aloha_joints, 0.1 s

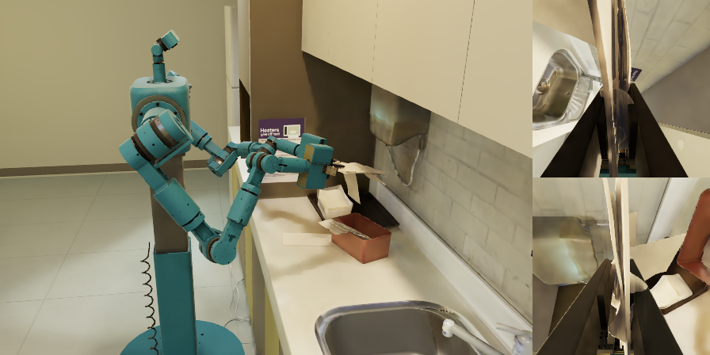R joints 126 -86 67 115 15 -68 -80, 589 -261 349, 86 45 -24, -22 -9 -97, 9. L joints 38 111 -28 -63 4 23 -143, 595 -194 341, 61 -79 -7, 22 9 97, 9. Camera 125 -1769 884, 13 93 -34, 99 -14 0
[0.672, 1.930, -0.496, -1.097, 0.066, 0.406, -2.492, 0.13, 2.194, -1.499, 1.162, 2.001, 0.254, -1.187, -1.397, 0.12]

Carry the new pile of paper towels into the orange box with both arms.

[0.676, 1.934, -0.504, -1.082, 0.039, 0.401, -2.507, 0.00, 2.231, -1.493, 1.156, 1.983, 0.279, -1.248, -1.383, 0.00]
